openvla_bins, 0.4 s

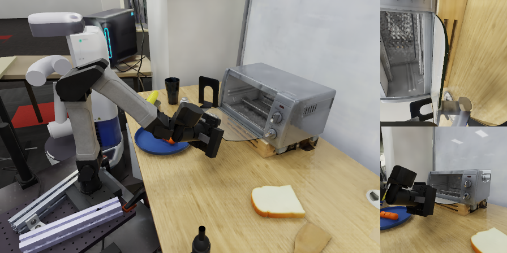R 59 1 890, 68 -2 74, -26 93 26, 74. Camera 562, 0 -86 -52

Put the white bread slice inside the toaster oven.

146 151 62 126 137 140 221
